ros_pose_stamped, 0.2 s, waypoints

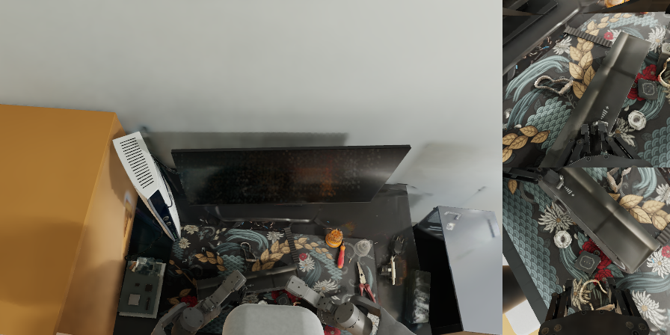R 223 -89 101, 24 47 -85, 89 -46 0, 44. L 261 82 89, 54 -49 -68, -66 -75 0, 13. Camera 48 51 1325, 45 2 -89, 8 -100 2
right_pose: {position: {x: 0.2229, y: -0.0893, z: 0.1005}, orientation: {x: -0.820, y: -0.500, z: -0.236, w: 0.146}}
right_gripper: {position: 0.0444}
left_pose: {position: {x: 0.2608, y: 0.0825, z: 0.0889}, orientation: {x: 0.857, y: -0.325, z: 0.372, w: 0.144}}
left_gripper: {position: 0.0133}

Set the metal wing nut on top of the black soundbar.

right_pose: {position: {x: 0.2230, y: -0.0893, z: 0.1006}, orientation: {x: -0.821, y: -0.500, z: -0.236, w: 0.145}}
right_gripper: {position: 0.0439}
left_pose: {position: {x: 0.2629, y: 0.0828, z: 0.0901}, orientation: {x: 0.857, y: -0.325, z: 0.374, w: 0.142}}
left_gripper: {position: 0.0132}
